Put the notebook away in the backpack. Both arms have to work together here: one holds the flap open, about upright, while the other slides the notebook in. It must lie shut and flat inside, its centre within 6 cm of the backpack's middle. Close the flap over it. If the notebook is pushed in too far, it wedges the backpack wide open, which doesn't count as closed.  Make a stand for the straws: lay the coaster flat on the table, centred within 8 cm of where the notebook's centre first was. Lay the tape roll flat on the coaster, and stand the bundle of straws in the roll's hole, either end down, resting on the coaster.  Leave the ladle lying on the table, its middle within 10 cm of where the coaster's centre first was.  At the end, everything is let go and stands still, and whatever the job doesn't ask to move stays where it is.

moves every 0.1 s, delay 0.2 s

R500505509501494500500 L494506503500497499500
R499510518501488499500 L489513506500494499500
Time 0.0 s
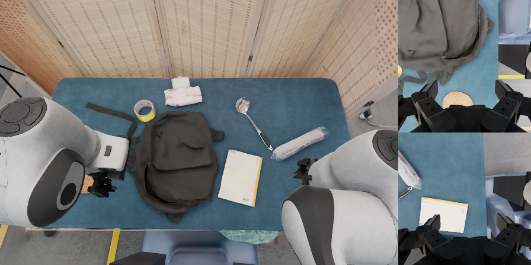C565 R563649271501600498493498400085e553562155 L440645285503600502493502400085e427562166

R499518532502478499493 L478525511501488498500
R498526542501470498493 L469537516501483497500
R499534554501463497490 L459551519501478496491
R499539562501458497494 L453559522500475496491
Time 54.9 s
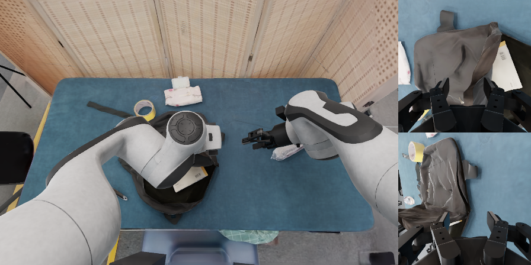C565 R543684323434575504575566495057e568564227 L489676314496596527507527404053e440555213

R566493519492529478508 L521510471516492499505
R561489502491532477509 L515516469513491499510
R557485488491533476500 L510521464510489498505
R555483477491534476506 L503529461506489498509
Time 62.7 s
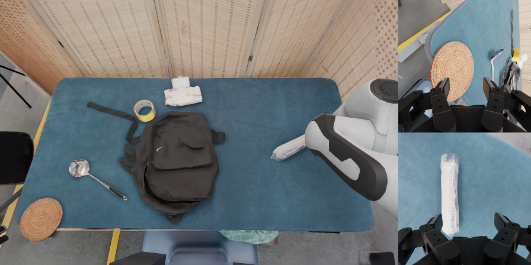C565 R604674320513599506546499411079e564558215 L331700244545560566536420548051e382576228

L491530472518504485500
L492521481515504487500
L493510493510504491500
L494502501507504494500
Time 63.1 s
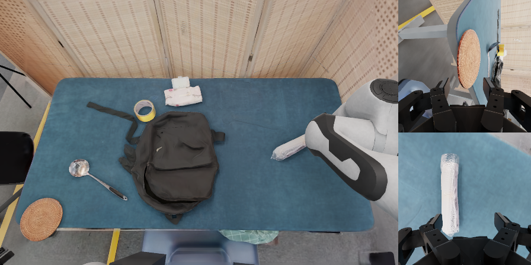C565 R604674320513599506546499411079e564558215 L330712230553540575524408533051e363595222

L496496506505504496500
L498492508504503497500
L499492506503503497500
L500493505503502496500
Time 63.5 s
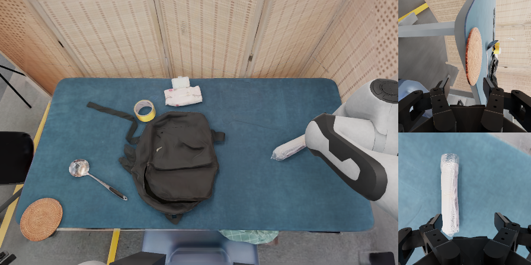C565 R604674320513599506546499411079e564558215 L328715228555535576521406528051e358603219

L501495503502502497500
L501498501501501497500
hold
L501500498
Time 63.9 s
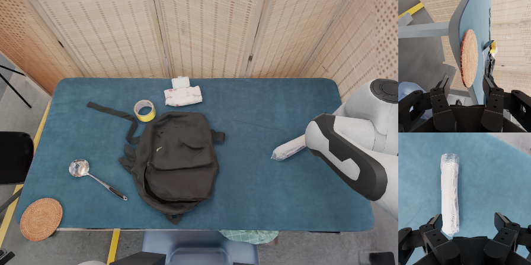C565 R604674320513599506546499411079e564558215 L328713230557532576521405525051e358603218

L501499498
hold
hold
hold
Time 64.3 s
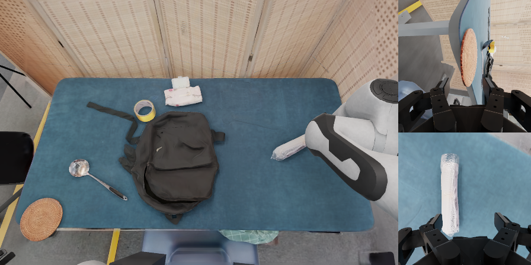C565 R604674320513599506546499411079e564558215 L328713229557531576519405525051e357604218

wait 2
L504504506504500497500
L509509511507500495500
L514516517511500491500
L517522521514500489500
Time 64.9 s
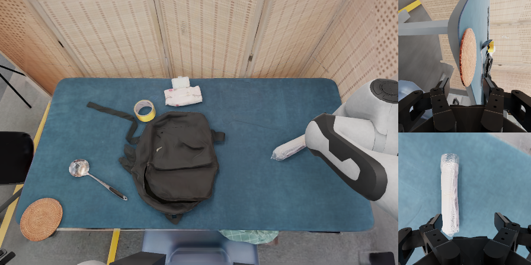C565 R604674320513599506546499411079e564558215 L329713230558529576517404523051e357605217

L517522523513499491500
L516519524510498494500
L514513524507498497500
L513506524505498500500
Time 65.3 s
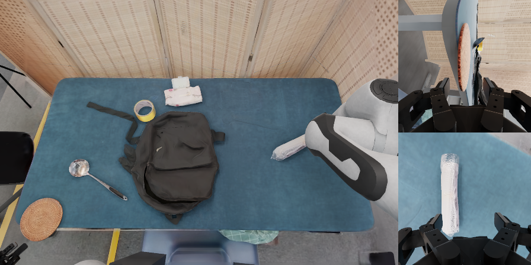C565 R604674320513599506546499411079e564558215 L335717236561514578507401513051e355611216

L512502522504498501500
L513500520502498502500
L510500514502498502472
L507499509502497502472
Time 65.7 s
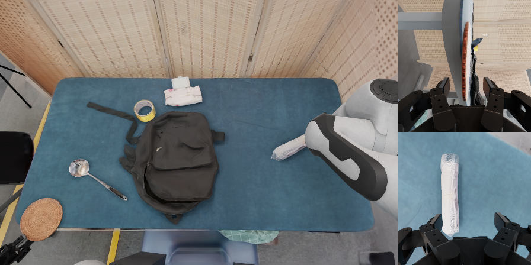C565 R604674320513599506546499411079e564558215 L339719243562508578503400508051e354615217

L503498505503497502460
L501497502503496501461
L501489502503496501469
L500482502503496501478
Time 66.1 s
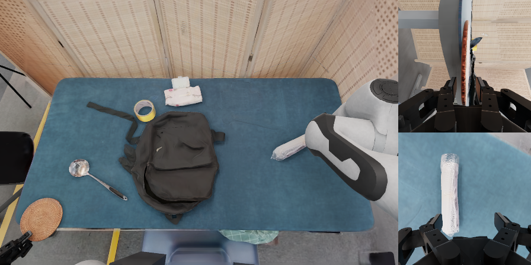C565 R604674320513599506546499411079e564558215 L340719244563507577502400507026e354615218

L500469507501496503487
L500457511498497505493
L501449515496497506493
L504446518494497506493
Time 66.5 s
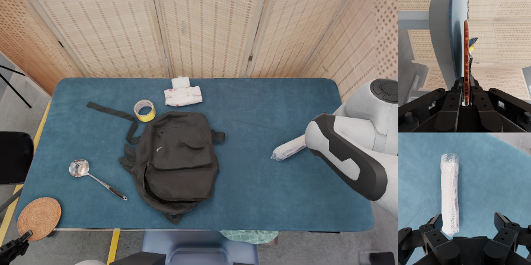C565 R604674320513599506546499411079e564558215 L339714245562505578502400505007e356610219

L507454518494497505493
L509466515494497505493
L510482510495497504493
L509494505495497503493
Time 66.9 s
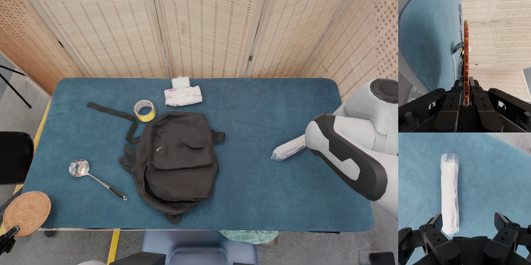C565 R604674320513599506546499411079e564558215 L338701249562509578505400507007e360600220

L508501501496497502493
L507505500496497502493
L506505500497498502493
L505504501497498503493
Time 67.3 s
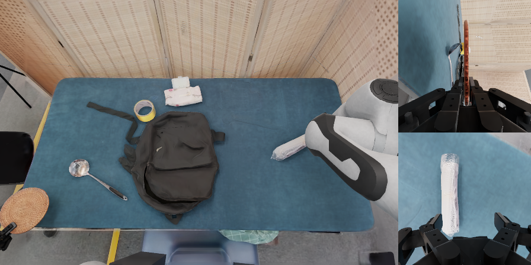C565 R604674320513599506546499411079e564558215 L339697251562510578506401508007e363594221

L504502501498498503493
L503499502499499503493
L501498502
L499499502
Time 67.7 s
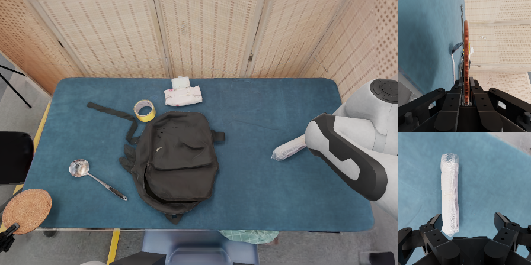C565 R604674320513599506546499411079e564558215 L340698251561514578507401512007e364593222

hold
L499502500
L499502500
L499502500
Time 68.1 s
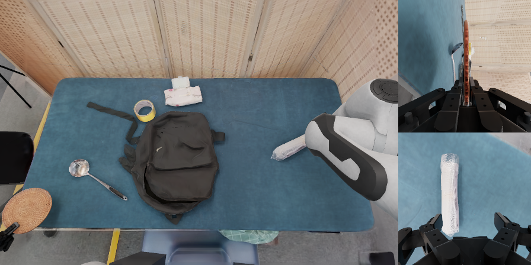C565 R604674320513599506546499411079e564558215 L340697251560515579509401512007e365592222

L499502500
L499502499
L499502499
L499502499
L503498507499502500493
L507494514499503500493
L515485530497507502493
L523477543496510503493
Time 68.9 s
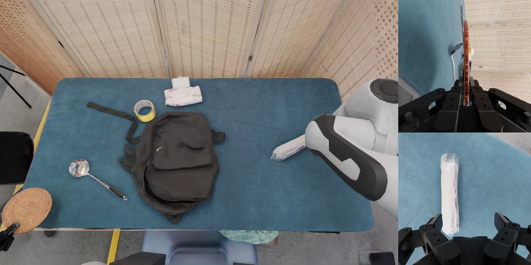C565 R604674320513599506546499411079e564558215 L340697252560514579509401511007e366591223

L532465559494513505493
L539457569492515506493
L550453571492516506493
L559452567491517507493
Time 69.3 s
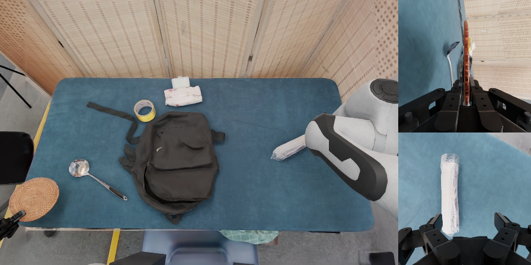C565 R604674320513599506546499411079e564558215 L346693264567518572514402512007e372587228

L572458552492516506493
L582464538492515506493
L590473520494513504493
L596480506495511504493
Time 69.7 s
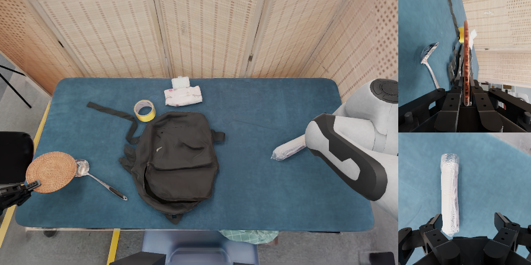C565 R604674320513599506546499411079e564558215 L361682286577527558523404514007e387574233

L599485496495509503493
L601488490496508503493
L601488488496508503493
L601488488497508504493
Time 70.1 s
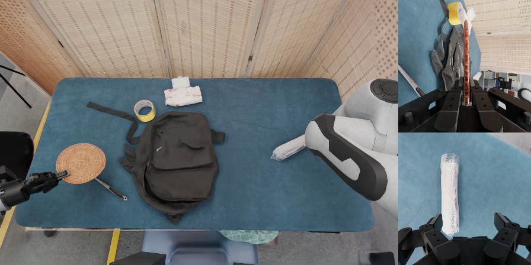C565 R604674320513599506546499411079e564558215 L388678292583531547528405514007e402564229

L599488490497508504493
L598487492498507504493
L598488493498507504493
L597489493498507504493
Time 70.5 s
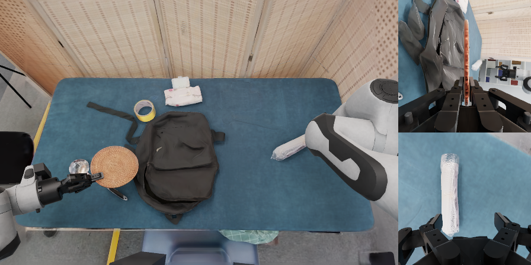C565 R604674320513599506546499411079e564558215 L417677289586533538531406512007e414558220

L596489493497507504493
L595490493497508504493
L594491493498508504493
L593492493498508504493
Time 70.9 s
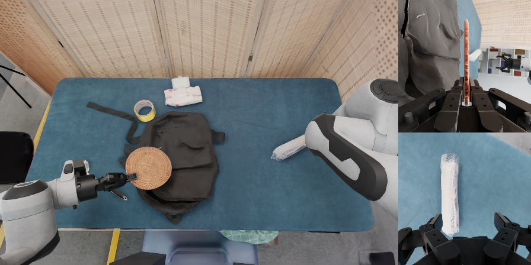C565 R604674320513599506546499411079e564558215 L447675289589535530534406510007e425554211

L592495493498507504493
L591498494498506505493
L589504495498505505493
L588509495498505504493
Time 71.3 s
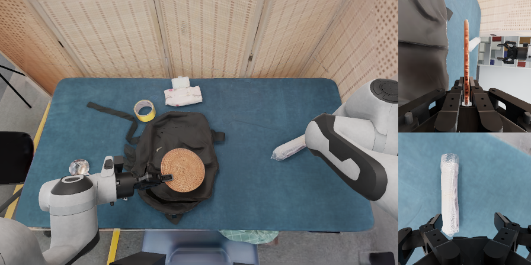C565 R604674320513599506546499411079e564558215 L476674288590538522537407508007e432554205

L587514498498504504493
L587520502498504503493
L586527505498503503493
L585532507498502503493
